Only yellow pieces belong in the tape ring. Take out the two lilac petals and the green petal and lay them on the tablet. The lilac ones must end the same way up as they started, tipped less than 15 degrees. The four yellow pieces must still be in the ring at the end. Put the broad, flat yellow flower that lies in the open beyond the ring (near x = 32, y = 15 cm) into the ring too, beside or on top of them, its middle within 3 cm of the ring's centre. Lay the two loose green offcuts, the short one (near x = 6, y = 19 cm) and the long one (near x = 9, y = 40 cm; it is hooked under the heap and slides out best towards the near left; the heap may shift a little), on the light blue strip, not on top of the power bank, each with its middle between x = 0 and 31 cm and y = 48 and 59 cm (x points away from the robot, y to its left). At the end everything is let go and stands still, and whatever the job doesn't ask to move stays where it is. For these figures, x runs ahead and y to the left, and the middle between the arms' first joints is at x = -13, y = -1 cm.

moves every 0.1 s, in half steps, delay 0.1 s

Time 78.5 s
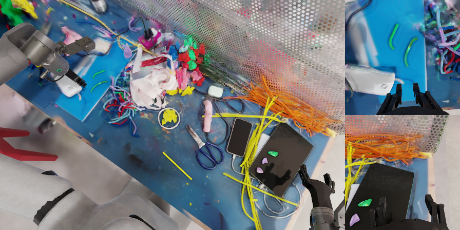C576 R616682252530555578593500463072e540677154 L407689328503600504581500441022e370592264

hold
hold
hold
hold
hold
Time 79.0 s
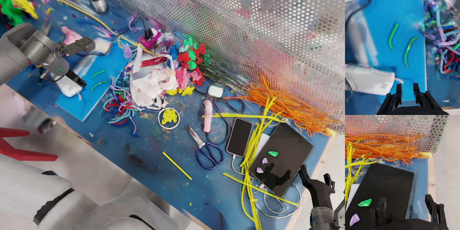C576 R616682252530555578593500463072e540677154 L407689328503600504581500441022e370592264

hold
hold
hold
hold
hold
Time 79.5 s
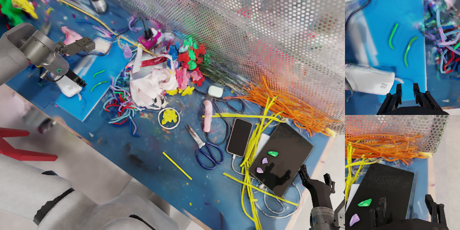C576 R616682252530555578593500463072e540677154 L407689328503600504581500441022e370592264

hold
hold
hold
hold
hold
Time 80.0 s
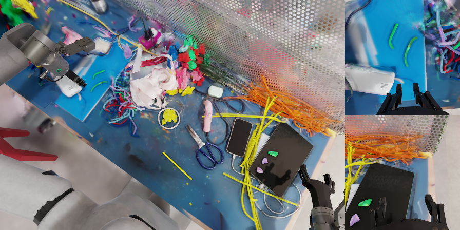C576 R616682252530555578593500463072e540677154 L407689328503600504581500441022e370592264

done
